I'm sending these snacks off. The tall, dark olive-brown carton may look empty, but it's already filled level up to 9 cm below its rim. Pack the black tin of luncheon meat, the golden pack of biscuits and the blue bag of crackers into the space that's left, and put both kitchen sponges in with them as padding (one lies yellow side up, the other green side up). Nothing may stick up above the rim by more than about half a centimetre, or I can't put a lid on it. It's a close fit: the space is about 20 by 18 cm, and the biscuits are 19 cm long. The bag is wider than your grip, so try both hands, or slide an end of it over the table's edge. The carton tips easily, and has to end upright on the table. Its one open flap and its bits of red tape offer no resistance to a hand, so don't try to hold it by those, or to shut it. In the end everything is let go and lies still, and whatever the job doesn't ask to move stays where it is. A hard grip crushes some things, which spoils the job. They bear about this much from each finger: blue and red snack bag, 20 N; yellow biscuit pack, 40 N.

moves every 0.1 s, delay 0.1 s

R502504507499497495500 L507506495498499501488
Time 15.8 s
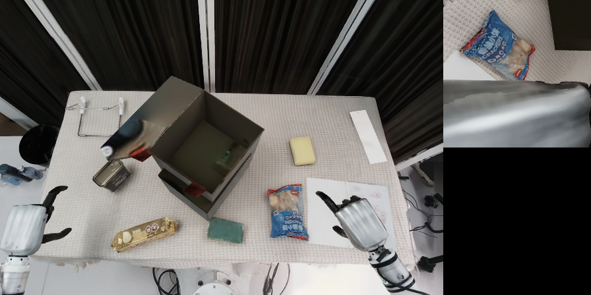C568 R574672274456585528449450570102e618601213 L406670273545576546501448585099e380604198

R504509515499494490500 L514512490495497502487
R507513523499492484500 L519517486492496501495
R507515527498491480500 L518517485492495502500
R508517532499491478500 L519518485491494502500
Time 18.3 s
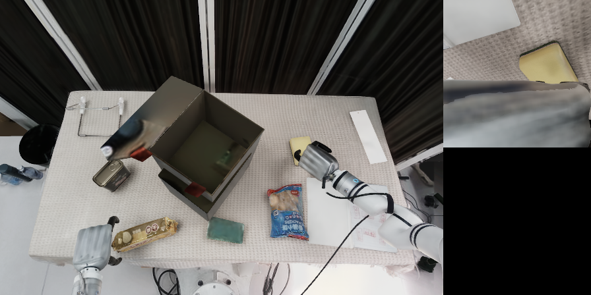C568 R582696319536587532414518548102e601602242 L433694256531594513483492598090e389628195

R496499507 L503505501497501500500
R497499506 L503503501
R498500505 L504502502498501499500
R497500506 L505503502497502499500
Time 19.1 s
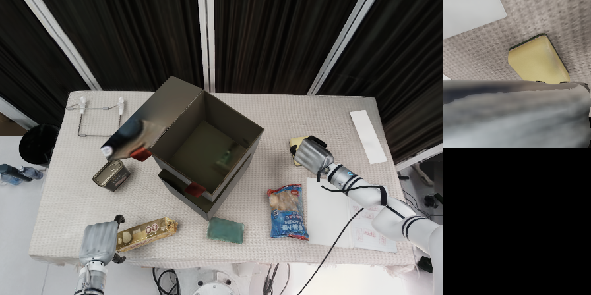C568 R579696324536587532414518548102e598603244 L435697257532595504485501599090e389628200

R496500506 L505503502497502499500
R496500506 L504503502497501500500
R497499505 L503502501
R498502504 L504502501498501499500
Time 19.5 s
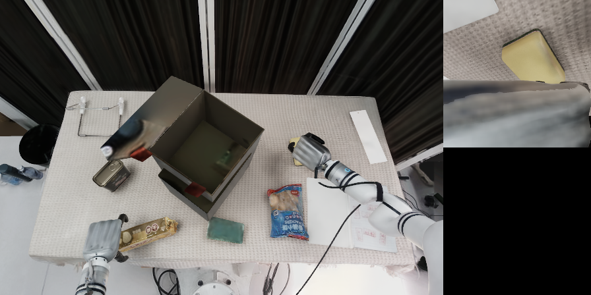C568 R578696326536587532414518548102e596604245 L437699257532595500487504599090e389627203

R498505503 L504502502497501499500
R498507503 L505501503497501500500
R498507503 L505501502498502500500
R498507503 L506501502498501499500
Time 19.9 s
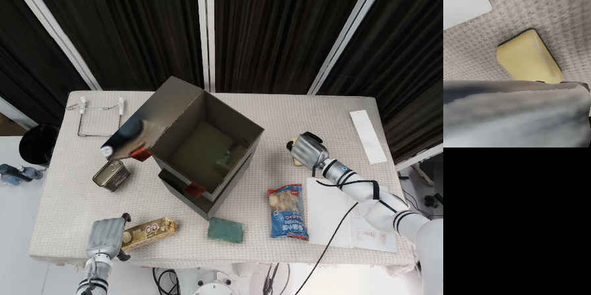C568 R577698328536587532414518548102e595606245 L438699258533594496488508599090e389627205

R498507502 L505502502497501499500
R498507502 L505502502
R498507502 L505502502498501500500
R498507502 L505502502497501500500
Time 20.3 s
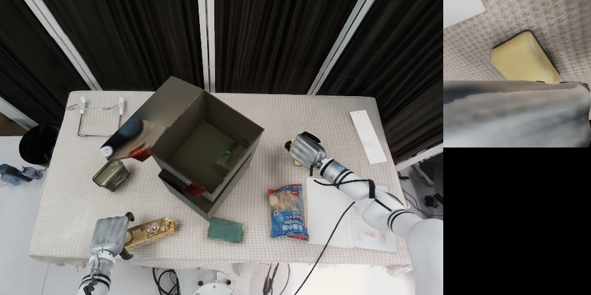C568 R576701329536587532414518548102e594609246 L440700258534594492489512599090e390627208

R499505501 L503501502
R500505500 L504500502499501499500
R500506500 L505500502498501500500
R500508499 L506500502498501500500
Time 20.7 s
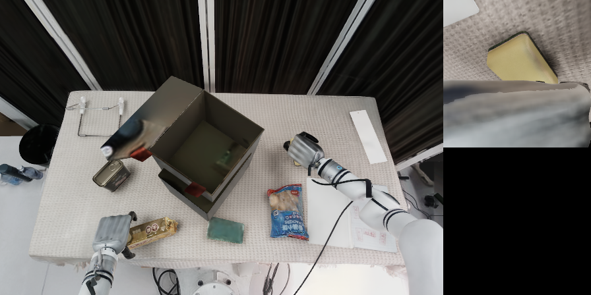C568 R576703329536587533414518548102e592612246 L442701259534593489490515598090e391628211

R500508499 L507500503498501499500
R501508499 L506501503
R501508499 L507501502498501500500
R501508499 L506501502
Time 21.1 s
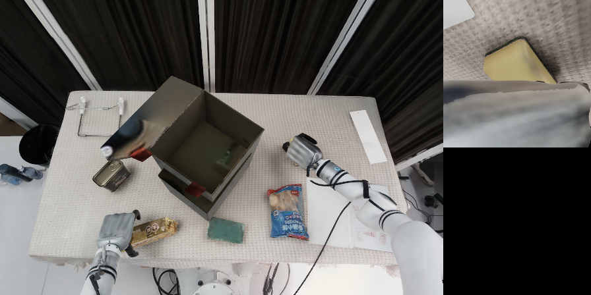C568 R576706329536587532414518548102e591616245 L444701260534593486491518598090e392628214

R500508499 L506500503498501499500
R500506499 L504500502
R500505499 L501502501
R501505499 L500504501
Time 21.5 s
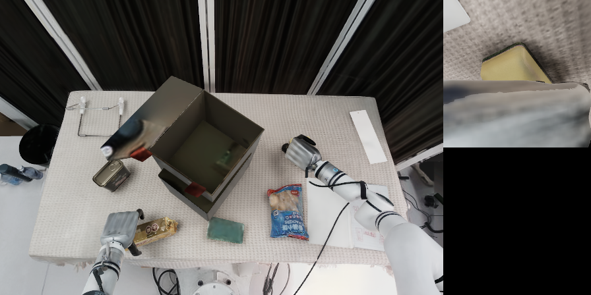C568 R576708330536587533414518548102e590618245 L445702260535592484492520598090e393628215

R501506499 L500505501
R501506499 L501505500
R500506499 L500505500
R500500500 L500500500
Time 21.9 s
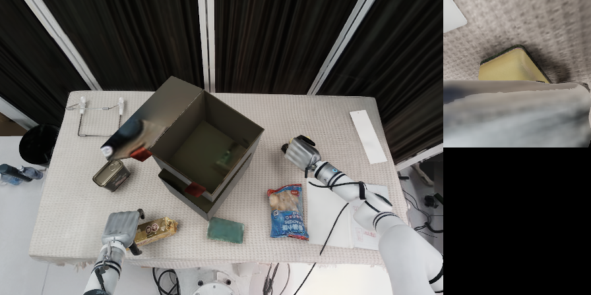C568 R576709330536587533414517548102e589620244 L446703260535592484492520598090e393628215

R500500500 L500500500
R500500500
hold
hold
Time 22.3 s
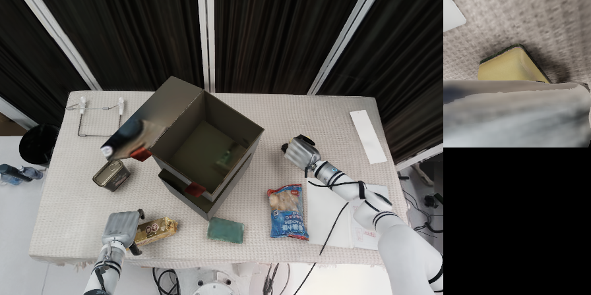C568 R576709330536587532414518548102e589620244 L445703260535592484492520598090e393628215

hold
hold
L500500500500500500460
L500500500500500500460
L500500500500500500460
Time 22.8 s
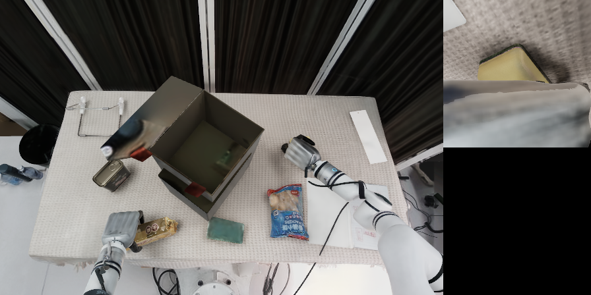C568 R576709330536587532414518548102e589620245 L445703260535592484492520598048e393628215

L500500500500500500471
L500500500500500500479
L500500500500500500479
L500500500500500500479
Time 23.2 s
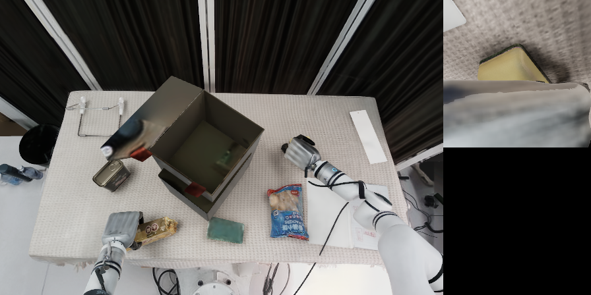C568 R576709330536587532414518548102e589620245 L445703260535592484492520598042e392626217

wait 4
L500496502
L500492503
L495482516494503499490
L489475527487507498490
L493458529489507496490
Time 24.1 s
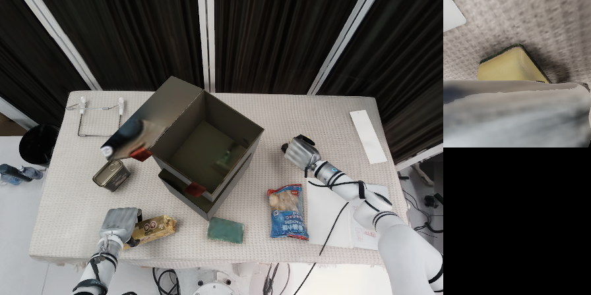C568 R576709330536587532414518548102e589620245 L442695267535589471498531595042e390610221

L500447521491505494490
L506439511494503492490
L506434506495501491490
L510434499497500491490
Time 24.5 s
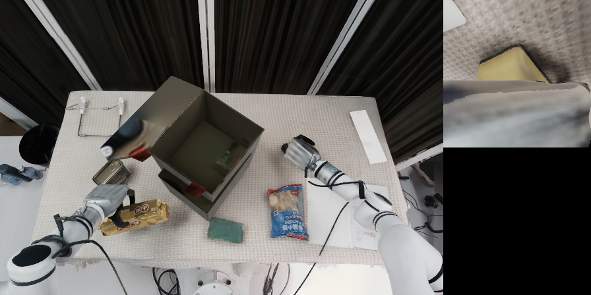C568 R576709330536587532414518548102e589620245 L443671271543582462506540592042e391575221

L512433499499497491490
L516435496501496492490
L519435497502493492490
L526439498503492494490
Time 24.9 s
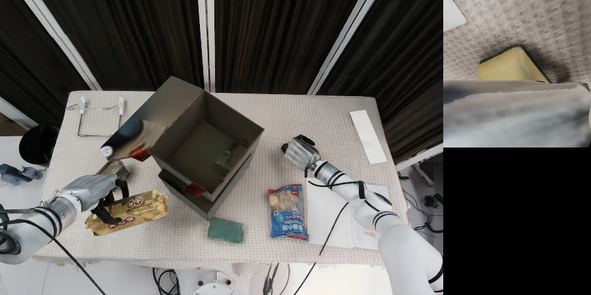C568 R576709330536587532414518548102e589620245 L448648270552578464505539592042e399553210

L533441502505488494490
L543454511506487498490
L550466519506485501490
L555477527507487507490
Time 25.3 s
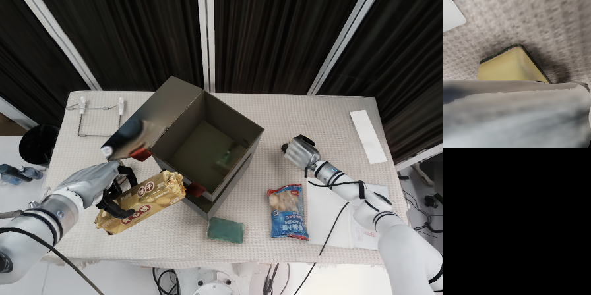C568 R576709330536587532414518548102e589620245 L467627276563576485484532593041e414547218

L558484530507484509490e573515595
L558493533505482511490e599514576
L558497535503483512490e607517548
L549501534501483512490
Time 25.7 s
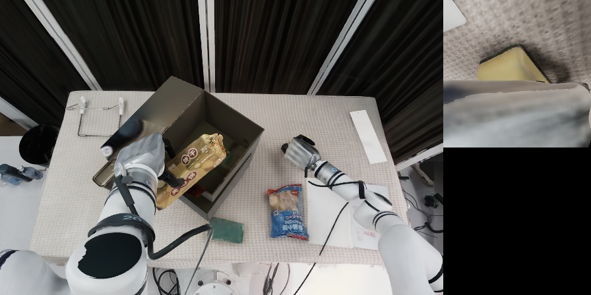C568 R576709330536587532414518548102e589620245 L488624289556583503459524588041e437554242

L542503533500482511490
L531503526499486508490
L522504520499490506490
L510502511500494503490
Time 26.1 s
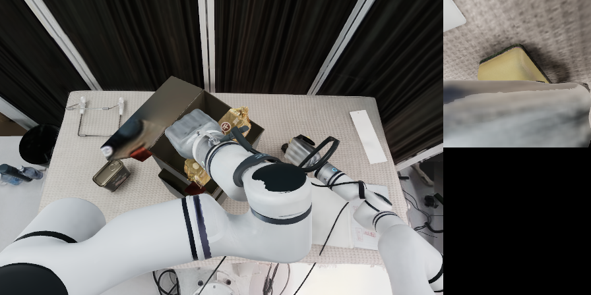C568 R576709330536587532414518548102e589620245 L502625302543589512439519577041e468563245

L504501501
hold
hold
hold
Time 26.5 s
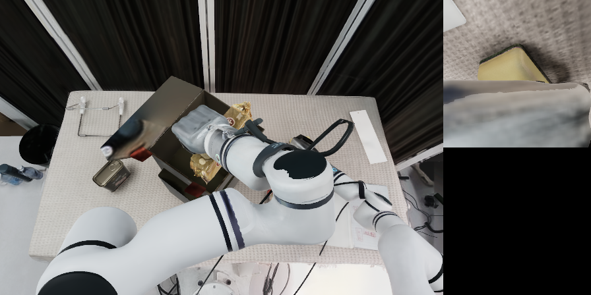C568 R576709330536587532414518548102e589620245 L502625302543589513438519576041e473566245

L500514502501500499490
L501529504502500498490
L500533503501501499490
L500532501
L499531500
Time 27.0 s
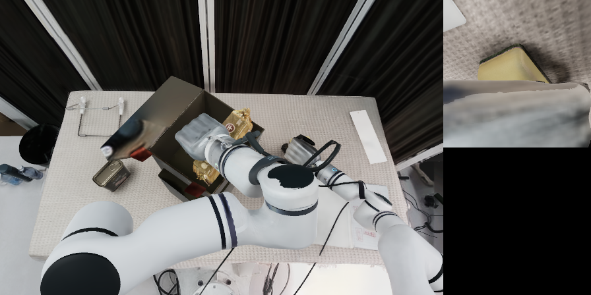C568 R576709330536587532414518548102e589620245 L503638303545588515439518577041e472570247

L498526499
L498521500498500502490
L499518501497500503490
L500516500497500503490
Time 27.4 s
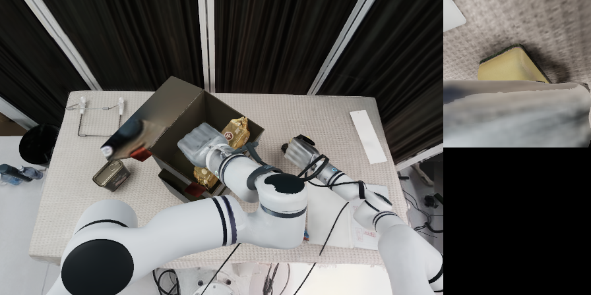C568 R576709330536587532414518548102e589620245 L502646303543589512438519576041e473574249

L500512500498500503490
L500509500
L500508500499500502490
L500507500498500502490
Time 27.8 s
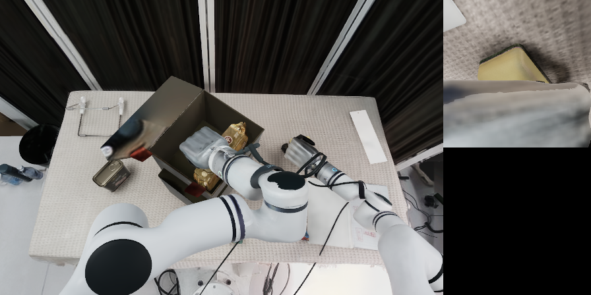C568 R576709330536587532414518548102e589620245 L502651302540591510437519575041e476578248

L501507500498501502490
L501507500498501502490
L501507500
L501503500
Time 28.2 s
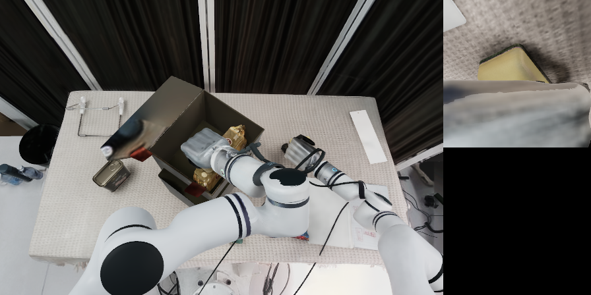C568 R576709330536587532414518548102e589620245 L502653302538592508437520575041e477580248

hold
hold
hold
R500500500501500500460 L500500501500500500527
R500500500501500500460 L500500501500500500527
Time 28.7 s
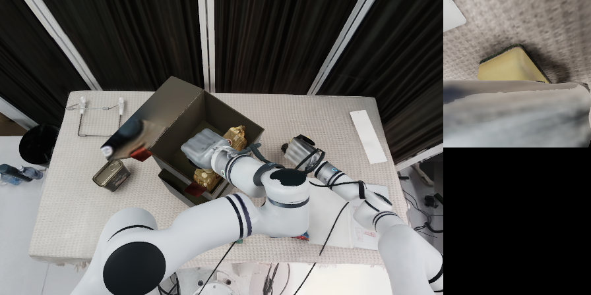C568 R576709330537587533414518548080e589620244 L502653302538592508437520575042e478580248

R499500500500500501461 L500500500500500500515
R499499501500500501467 L500501499499500500505
R499499501501500500467
R499499500501500500467
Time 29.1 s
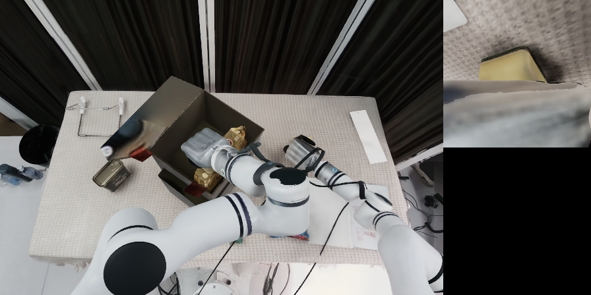C568 R576709330537587533414518548074e589620244 L502653303538592508437519575055e478580248

hold
L501492499501500500500
L501484500501500499500
R501496501 L500470500502500497500
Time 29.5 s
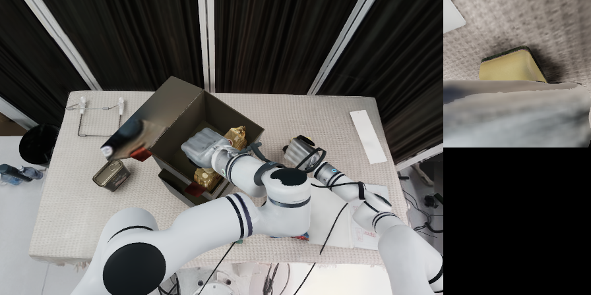C568 R576709330536587533414518548074e590618245 L503649303539592508438519576055e476577247

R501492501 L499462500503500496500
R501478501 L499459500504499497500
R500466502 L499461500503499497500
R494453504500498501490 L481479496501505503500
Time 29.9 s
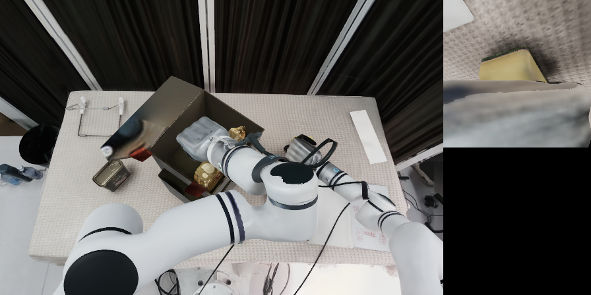C568 R575699329536587533414518548074e592608246 L501634302542590512439518577055e469568248

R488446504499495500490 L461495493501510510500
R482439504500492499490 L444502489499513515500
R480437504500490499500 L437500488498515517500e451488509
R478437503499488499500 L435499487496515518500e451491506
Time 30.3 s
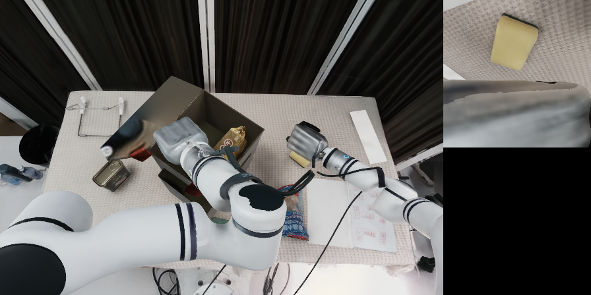C568 R567676330531589534409517537032e593589247 L480634296523597502455509589055e457562249

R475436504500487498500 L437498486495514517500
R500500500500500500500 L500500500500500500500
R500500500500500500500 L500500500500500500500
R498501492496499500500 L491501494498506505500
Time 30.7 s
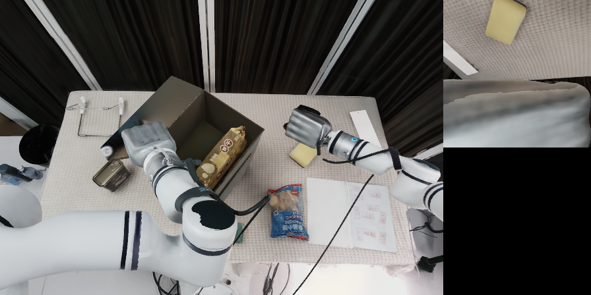C568 R564669330529589534407518532032e591580247 L472634294514599497462508592055e448561250

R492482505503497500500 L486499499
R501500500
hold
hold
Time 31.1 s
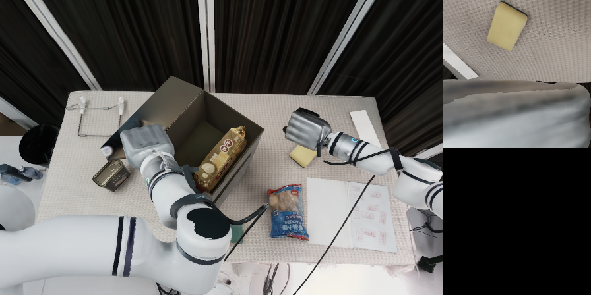C568 R564666331529589536407517531032e591579247 L470634294513599497462508592055e448560250

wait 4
R500506499500506500540 L483497506505500508540
R500511498500512500540 L466495512511500517540
R499517495499517502538 L453495514514502524522
R499520495499520503524 L448495516515505527508
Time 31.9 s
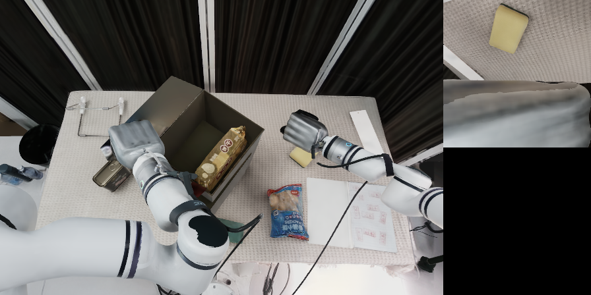C568 R564670331535587534412518544076e592581247 L458633298492599510463488592093e449563251

R498526492498523504511 L446499512514508526505
R496528490498524505500 L447504508512511526500
R496531490498524505500 L450510501510513525500e513528511
R496530492499523503500 L454515497508514523500e516540512
